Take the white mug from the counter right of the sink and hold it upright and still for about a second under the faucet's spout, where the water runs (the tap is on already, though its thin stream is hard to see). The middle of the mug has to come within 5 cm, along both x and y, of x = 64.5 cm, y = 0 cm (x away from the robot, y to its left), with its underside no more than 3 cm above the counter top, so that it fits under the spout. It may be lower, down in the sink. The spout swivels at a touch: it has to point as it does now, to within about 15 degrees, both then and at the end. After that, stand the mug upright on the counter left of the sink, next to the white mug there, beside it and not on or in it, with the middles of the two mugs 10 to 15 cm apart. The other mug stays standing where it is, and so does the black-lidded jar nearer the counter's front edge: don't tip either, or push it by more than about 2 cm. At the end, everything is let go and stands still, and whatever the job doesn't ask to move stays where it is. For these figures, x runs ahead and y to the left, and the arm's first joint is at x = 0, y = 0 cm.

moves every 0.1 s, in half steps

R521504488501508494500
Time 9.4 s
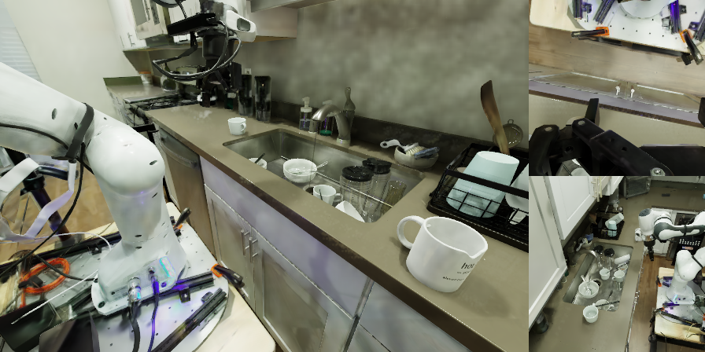C529 R473532395490597477424507564088e398473326

R541510475501516492500
R576518455502530483500
R603524436503540478500
R618530427504546473500
R623532420505548471500
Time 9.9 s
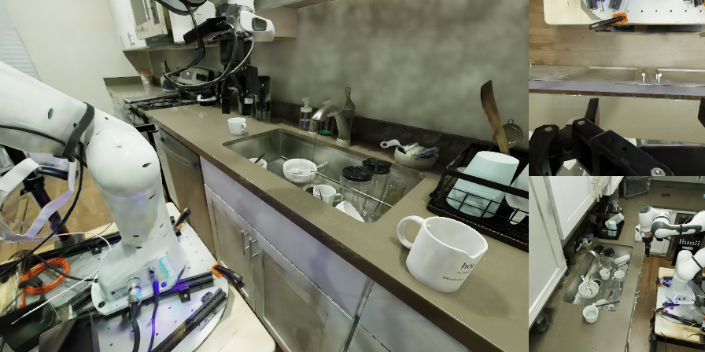C529 R488535387496598480438514578088e396473329

R625532419505550471500
R625532419504550469500
R626532421504552469500
R627532422502552470500
R627532422503552472500
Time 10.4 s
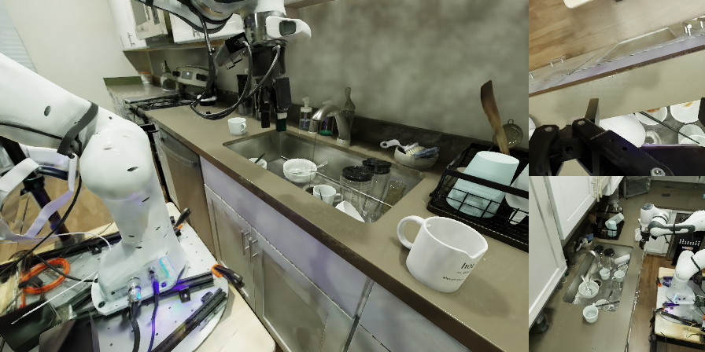C529 R511540373509598482469520593088e396471335

R629532421503552472500
R630532420503552472500
R630532420502552473500
R630532420502552473500
R630530420502552473500
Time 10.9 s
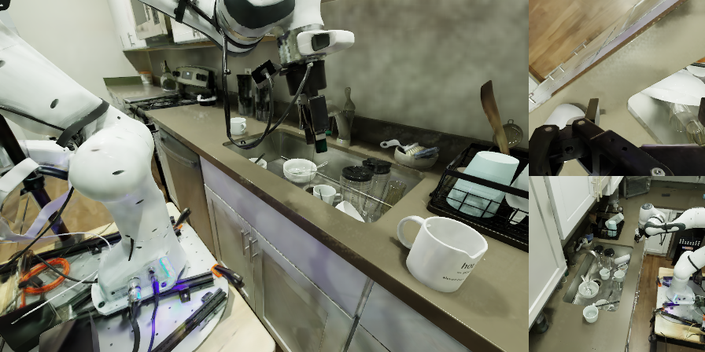C529 R532546360520596481500519598088e403466343

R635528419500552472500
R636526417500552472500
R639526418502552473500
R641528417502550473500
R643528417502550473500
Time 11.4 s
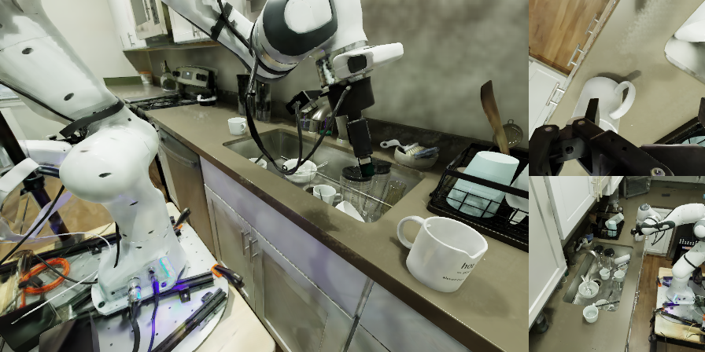C529 R557552345532591475537513592088e422462350

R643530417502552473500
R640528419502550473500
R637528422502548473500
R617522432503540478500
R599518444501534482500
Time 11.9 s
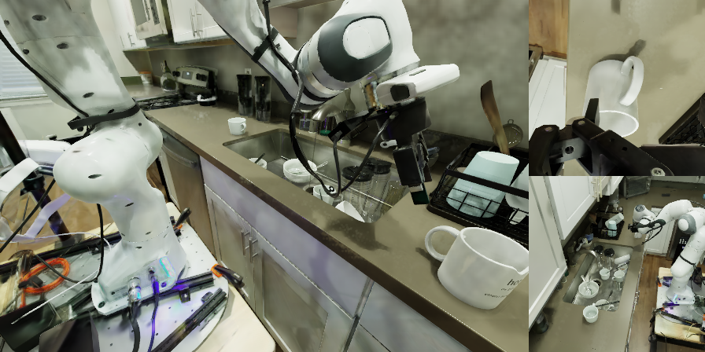C529 R578557332537587467563503578088e442462353

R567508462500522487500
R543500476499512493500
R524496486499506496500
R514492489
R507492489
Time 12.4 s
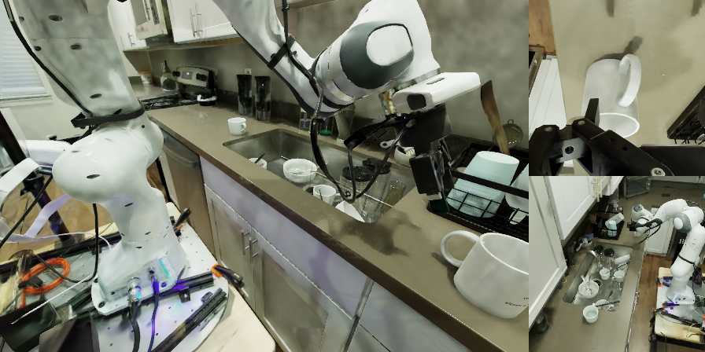C529 R585558329538586465568500573088e449463353

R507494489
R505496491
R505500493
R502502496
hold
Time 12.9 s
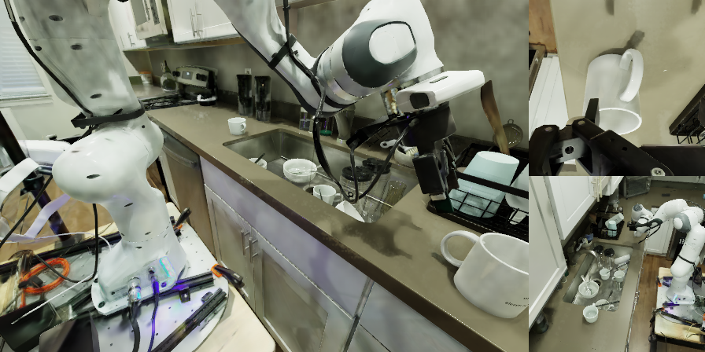C529 R585558328538585464569500573088e450463353

hold
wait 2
R517500486
R534498473500498500500
R557500452500496500500
R574502439498492501500
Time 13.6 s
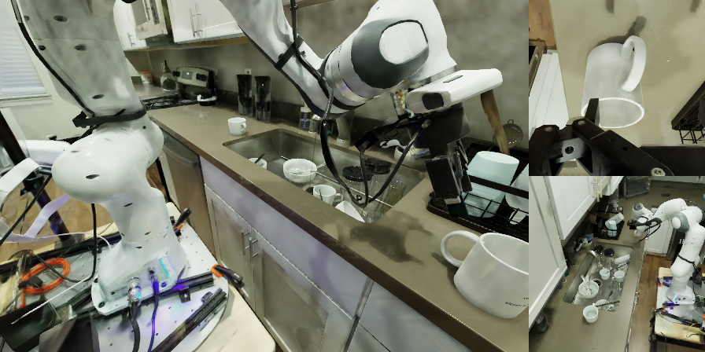C529 R589557323539584463569500573088e453464352

R573504444501492502500
R568504454502492503500
R547504475502494503500
R529502492502494503500
R514502502
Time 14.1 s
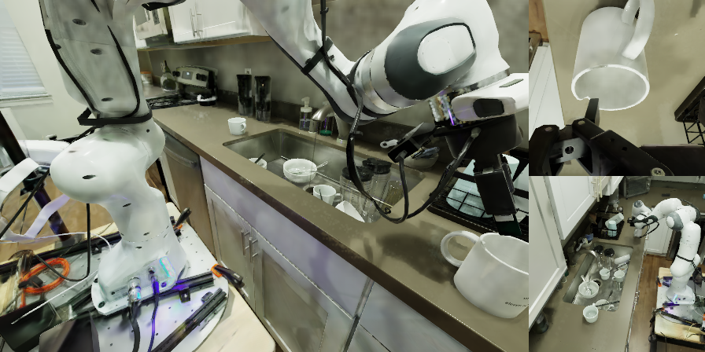C529 R598558316540584464567500574088e461467351

R505500506
R502500506
R501500507
R499500506
R498500504
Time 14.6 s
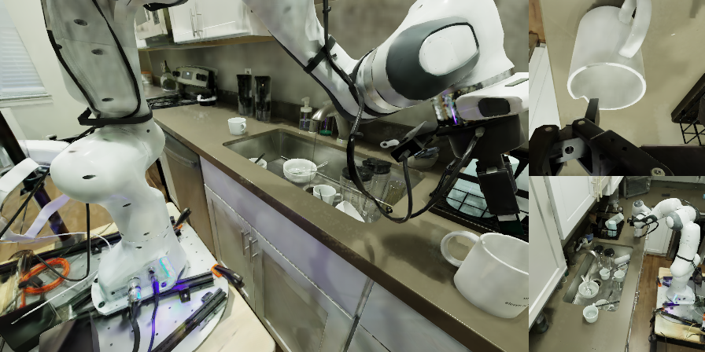C529 R599557316540585465566500575088e462467351

hold
hold
hold
R502504499500500500462
R505510496500500500462
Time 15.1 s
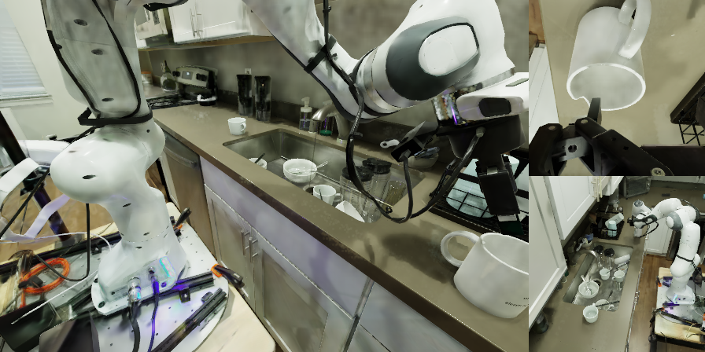C529 R599558316540585466566500575085e462467351

R508514494500500500465
R510516490500500500476
R513516487499500498486
R513514487
R513514487499500498494
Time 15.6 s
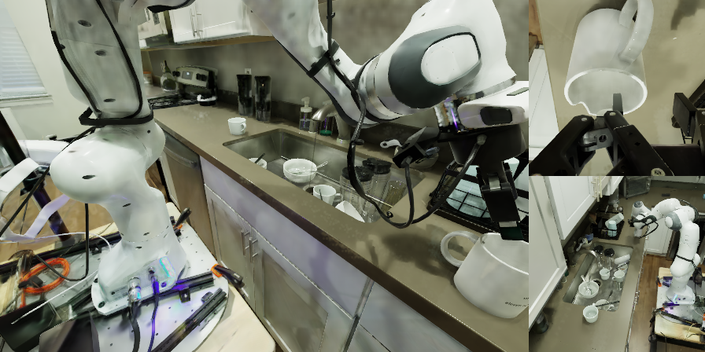C529 R600560315539585466566500575049e464468351

R511516488499500498494
R510518490
R510518490
R510520490
R510520490
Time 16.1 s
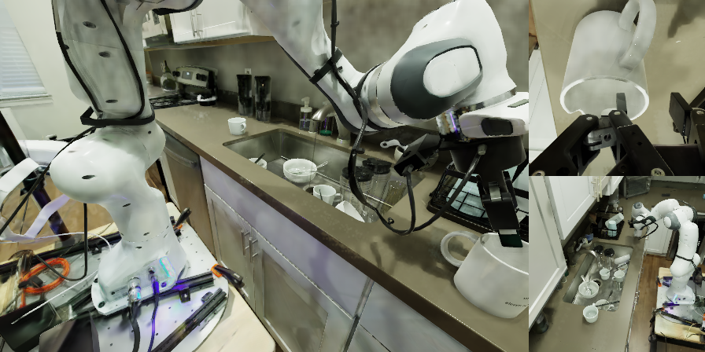C529 R601563315539586466565500576043e466469351

R510520490
R510518490
R508518491
R507518489
R507516489
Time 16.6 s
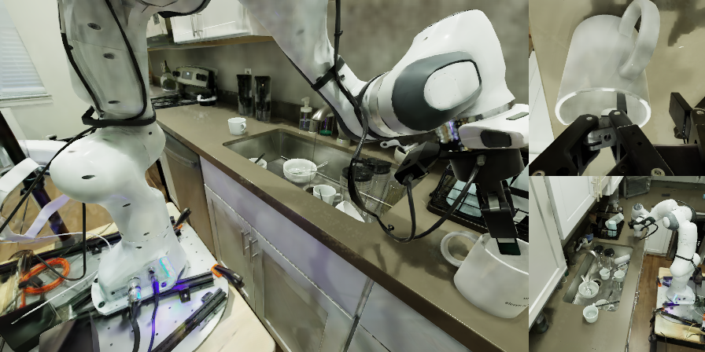C529 R602567314539586466565500576043e468470351

R507512489
R505506491
R505502493
R505500493
R505498493
R505498493
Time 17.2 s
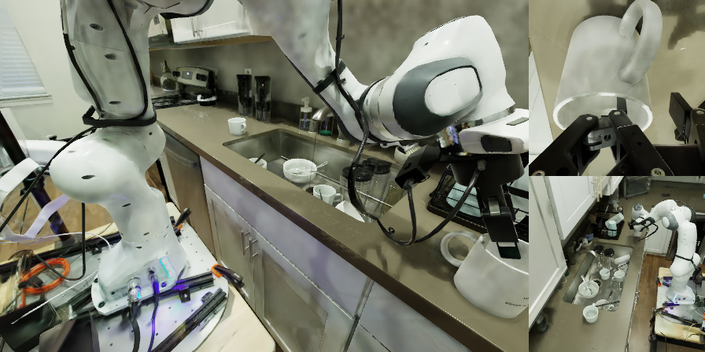C529 R602568314539586466565500576043e469470351

R503500495
R502500496
hold
hold
hold
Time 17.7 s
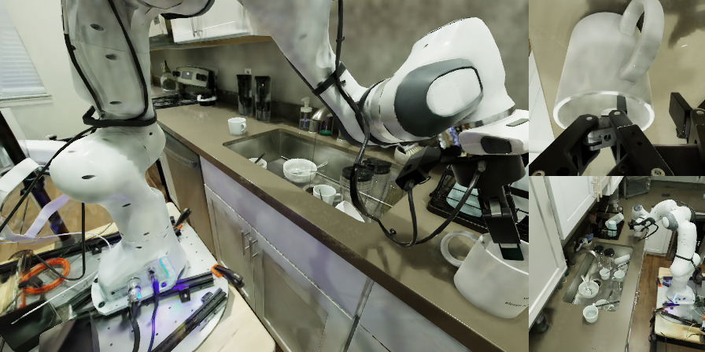C529 R602568313540585465566500575043e469471351

hold
R500500500500500500460
R500500500500500500460
R500500500500500500460
R500500500500500500470
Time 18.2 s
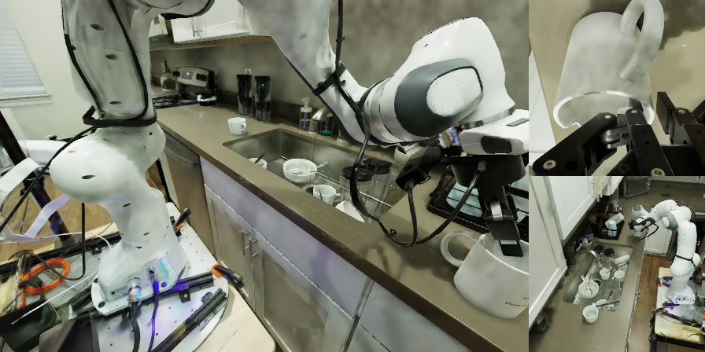C529 R602568313540585465566500575020e469471351

R500500500500500500480
R498498501500500500490
R498500501500500500491
R498498501500500500491
R498480501500500500491
R497462502
R490436510
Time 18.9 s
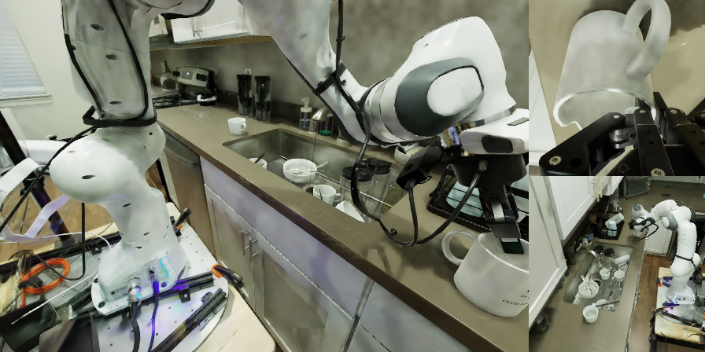C529 R603568313540585465566500575009e469470351

R482412519
R478422520
R476440521
R478462517
R480480513
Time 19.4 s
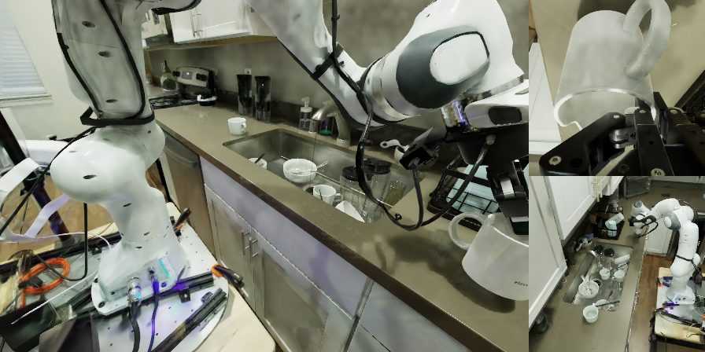C529 R603559314541584464566499575009e465469351

R482486512
R482486512
R483486511
R486486508
R489492506
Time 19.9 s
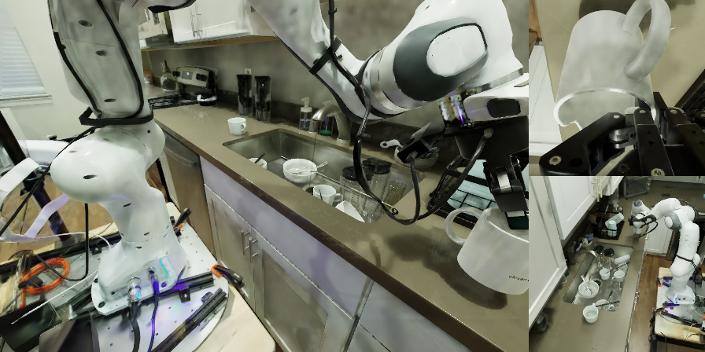C529 R601557315540585465566500575009e464468351

R494498502
hold
R502504499
R504504499
R504502499
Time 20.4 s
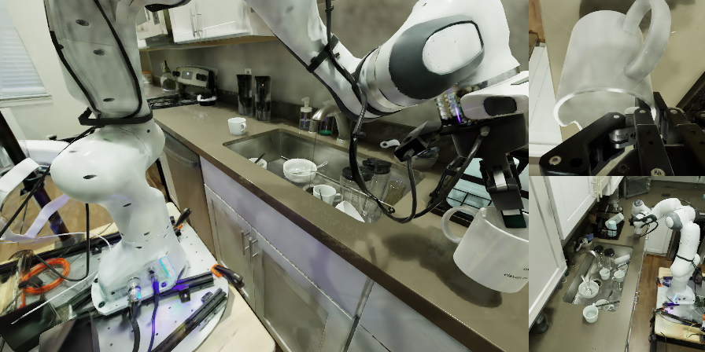C529 R600557316539585465566500575009e463467351

R504500499
R504500499
R504500499
R504500499
R504500499
R504500499
R504500499
R504500499
R504500499
R504500499
R504500499
R493500523500492500491
R479498547500484500491
R455496592500470500491
R427494624500458500491
R403490648500450500491
R388486658500446500491
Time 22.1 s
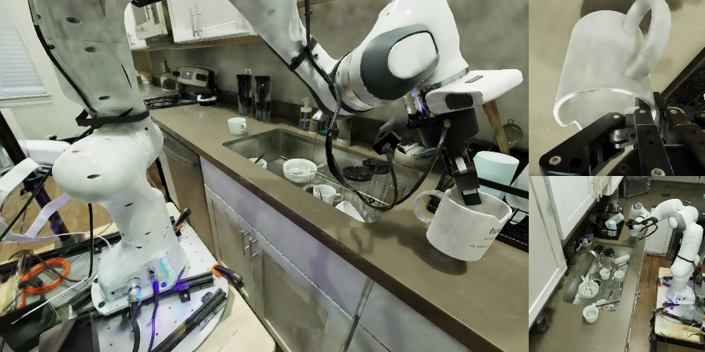C529 R595557334546585474549501587009e455465353

R379484660500444500491
R376486659502444499491
R378486658502444499491
R378488655502444499491
R383488654500444500491
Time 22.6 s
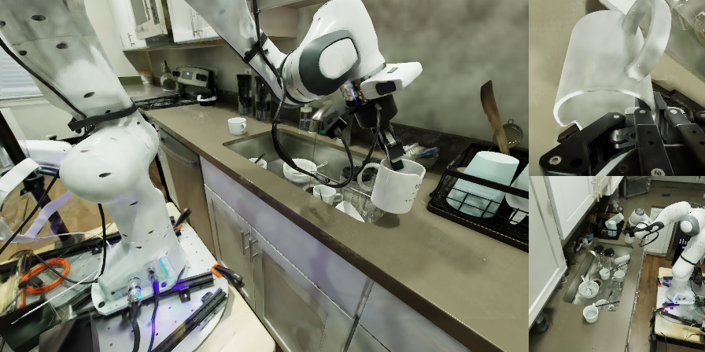C529 R578556365551585491516501599009e438461353

R384488653502444499491
R388492655502444499491
R392496657500444497491
R396506659500444497491
R402514662500444497491
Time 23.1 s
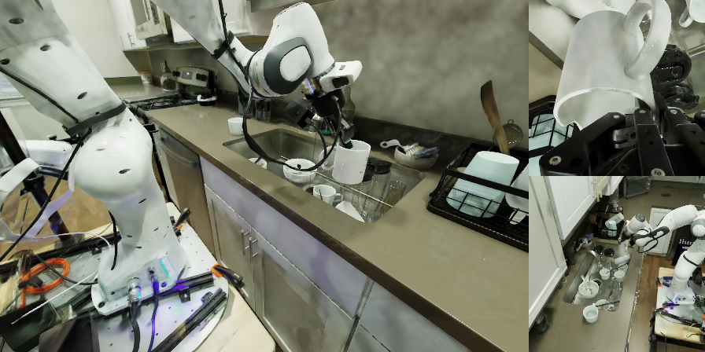C529 R561556396551586510480501598009e428461351

R410528663502448499491
R417540663502450499491
R430556660500454497491
R445572659500458497491
R464580651502464499491
